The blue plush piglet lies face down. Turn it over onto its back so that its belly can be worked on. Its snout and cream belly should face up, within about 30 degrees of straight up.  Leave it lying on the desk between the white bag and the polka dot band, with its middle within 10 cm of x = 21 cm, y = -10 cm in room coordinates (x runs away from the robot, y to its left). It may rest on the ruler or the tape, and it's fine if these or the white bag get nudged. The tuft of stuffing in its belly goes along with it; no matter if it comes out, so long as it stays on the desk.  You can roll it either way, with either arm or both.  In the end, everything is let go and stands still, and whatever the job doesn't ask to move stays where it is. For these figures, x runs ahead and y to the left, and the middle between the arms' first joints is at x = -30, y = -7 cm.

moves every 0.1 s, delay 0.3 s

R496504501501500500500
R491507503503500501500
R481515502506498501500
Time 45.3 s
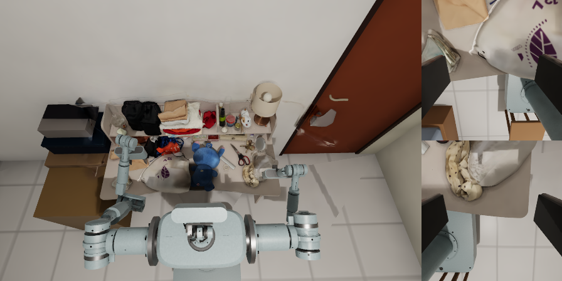C562 R591833365499597525600501502088e607820286 L388824385502600504600498503088e381806320

R473522503508498501500
R463530500511497502500
R455533499513496503500
R447535492515495504500
R442534490517495504500
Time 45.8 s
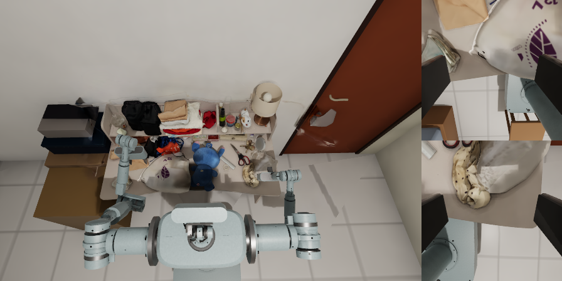C562 R580842368496592538600502505088e604821271 L388824385502600504600498503088e381806320

R441530484517495503500
R441524483518495503500
R442520481517495504500
R443517480517495504500
R444513481518494503500
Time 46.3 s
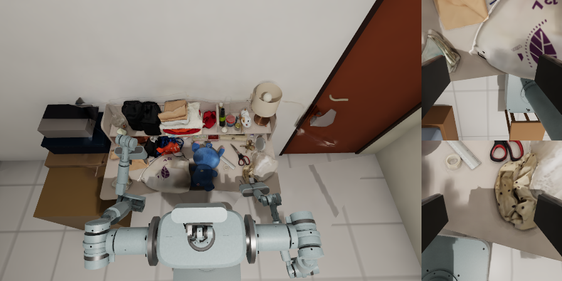C562 R551857364486574566599504516088e598817236 L388824385502600504600498503088e381806320

R444512480518494503500
R447511483518495503500
R448511485518495504500
R454511488515496503500
R460511491513497503500
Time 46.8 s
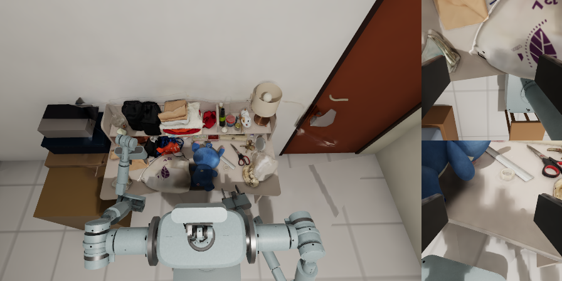C562 R522864354473546585596503529088e586807216 L388824385502600504600498503088e381806320

R469508497511498503500
R476508499509499502500
R484504501506499501500
R491502502503500501500
R496499503
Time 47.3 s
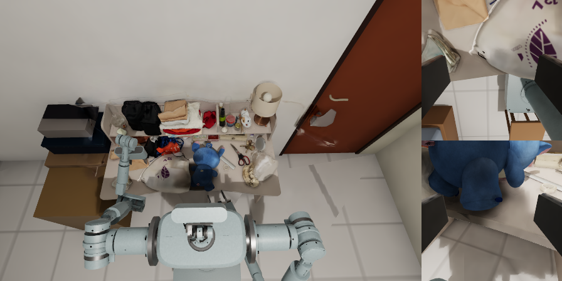C562 R503869349465522591593500536088e564802212 L388824385502600504600498503088e381806320

R498499503
R499497503e503502502
R500497502e503502501
R500498502
R500498503
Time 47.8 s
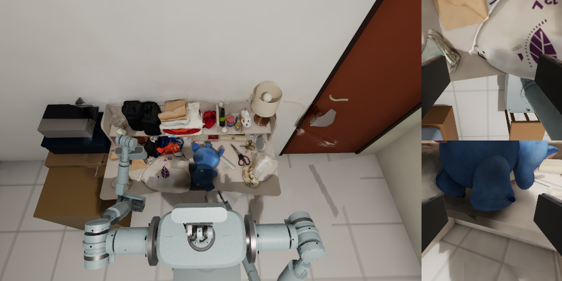C562 R501870349465520592593500536088e560802214 L388824385502600504600498503088e381806320

R499498501
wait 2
R499501505
R497503508
R494505515
R492506521
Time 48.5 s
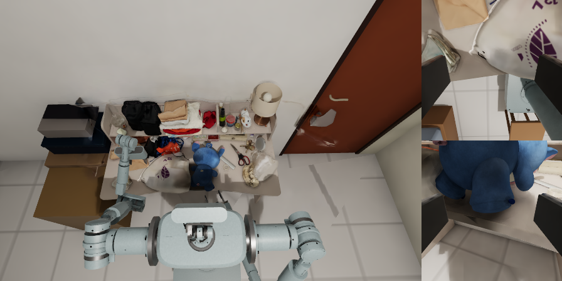C562 R500870350465520592593499536088e560803216 L388824385502600504600498503088e381806320

R492505524e501514521
R491504524e502514522
R492504521
R494503518
R496502512
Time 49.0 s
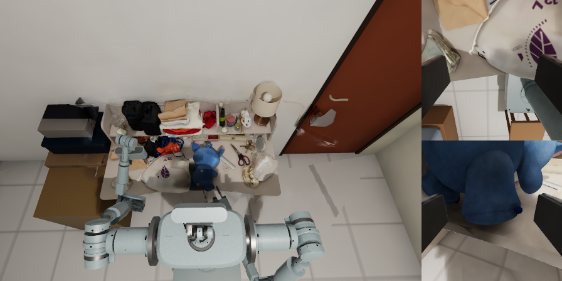C562 R497873360465520592594500535088e558807223 L388824385502600504600498503088e381806320

R497501508
R498501504499500500460
R499500501499500500460
R500499500500500500460
R500500500500500500460
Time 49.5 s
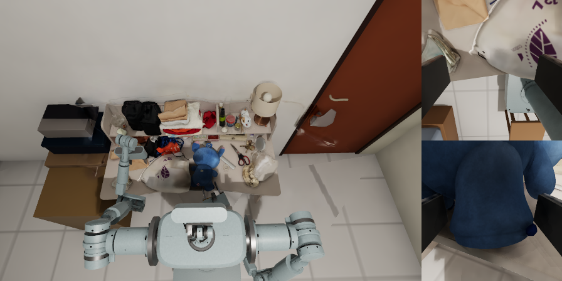C562 R495875365465521591593500536072e558810229 L388824385502600504600498503088e381806320

R500500500500500500460
R500500500500500500460
hold
hold
hold
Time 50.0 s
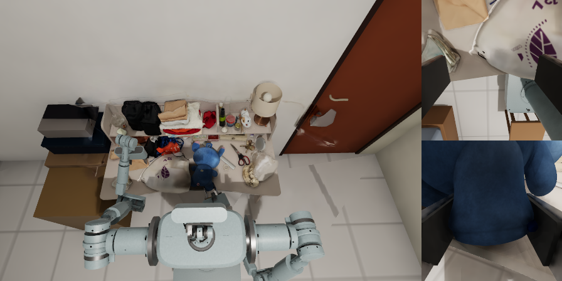C562 R495875366465521591593500536058e558810229 L388824385502600504600498503088e381806320

hold
R500498499
R500496498501499499490
R501492499503498500490
R502489500503498501490
R503484500503496504490
R503480499502494508490
R505479499500492513490
R505477499499491517490
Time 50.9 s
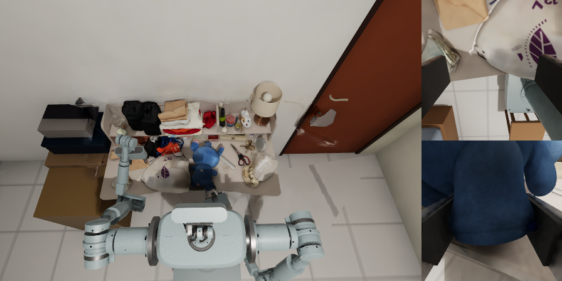C562 R495870365461517591592501539058e565812230 L388824385502600504600498503088e381806320

R507477500496490523490
R508478500493490528490
R510479499490491531490
R510479499486492535490e548504528
R510478500485495537490e535502522
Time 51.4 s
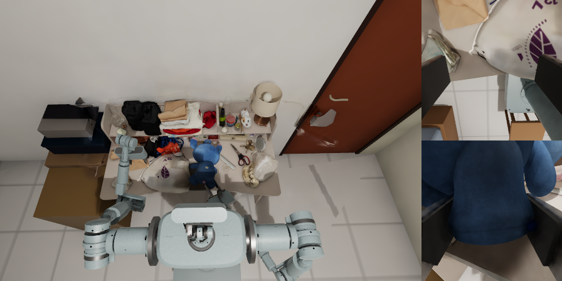C562 R498858365444504583577539550058e589818236 L388824385502600504600498503088e381806320

R510478500485497537490
R510479499486498537490
R510479500487500537490
R510482500487500538490
R509485499489500538490
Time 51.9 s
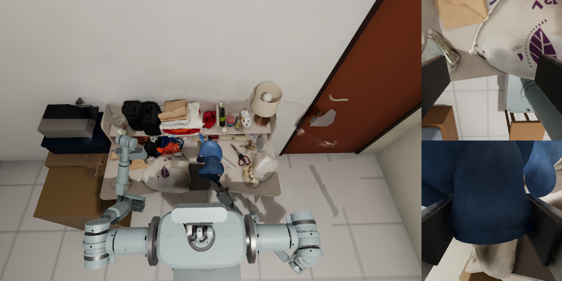C562 R503846365441485579525590535058e604820246 L388824385502600504600498503088e381806320

R509490498489501538490
R509493497489500538490
R508496497489499539490
R508499497488498539490
R508500498488497540490
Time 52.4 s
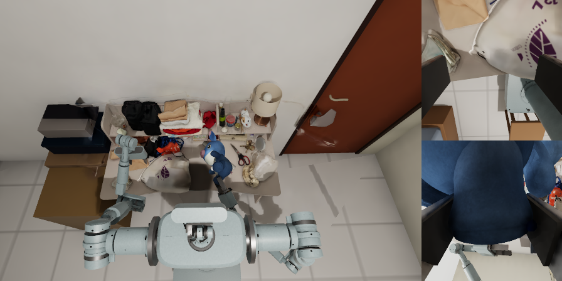C562 R509839364459468586457589513058e599821246 L388824385502600504600498503088e381806320

R508502499488496541490
R506506501489496537490
R506509502490495534490
R505512502491495529490
R504515502492495525490
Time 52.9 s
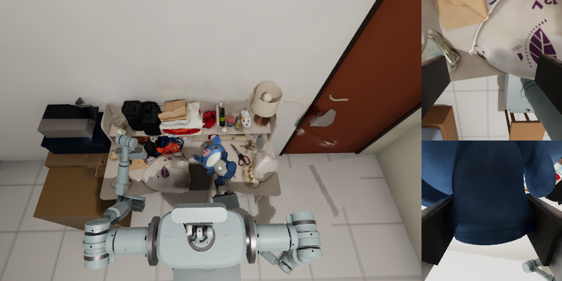C562 R514840364480467592407537493058e592822246 L388824385502600504600498503088e381806320

R503517501493496519490
R503518500494497514490
R502519500494499509490
R500520500495500504490
R500519500496500500490
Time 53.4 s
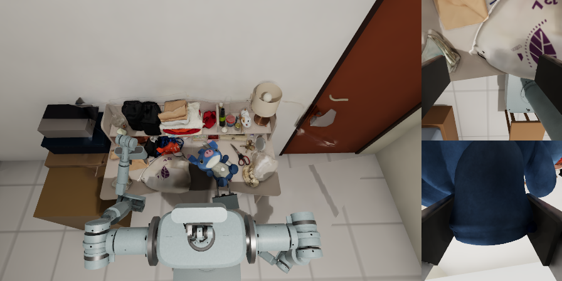C562 R516848364486475596402493483058e590822247 L388824385502600504600498503088e381806320

R500517500497500498490e503502508
R500515500498500498490e504502509
R499513501498499498490
R500509501
R500506500
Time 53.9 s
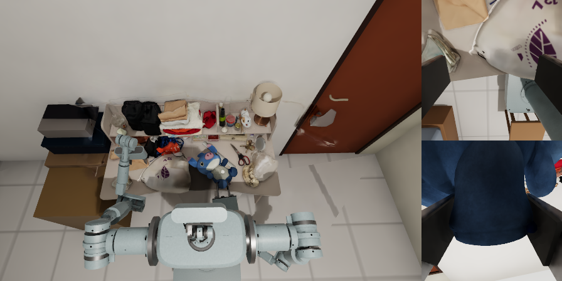C562 R516856364486480597402489484058e589823249 L388824385502600504600498503088e381806320

R500504500
hold
hold
hold
hold
